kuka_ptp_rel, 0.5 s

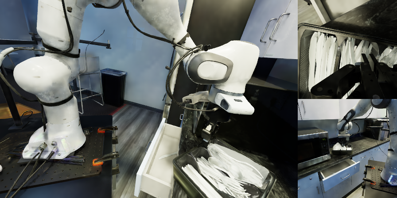R joints -8 16 -17 -118 5 133 33, 535 -245 128, -1 -1 -100, 88 47 -1, 8. Camera 190 -509 431, 31 87 -39, 95 -28 12

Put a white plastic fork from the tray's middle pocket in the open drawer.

PTP_REL {A1 -0.02, A2 -6.50, A3 0.90, A4 -8.20, A5 -3.49, A6 2.84, A7 -17.23}
GRIP(0.1)
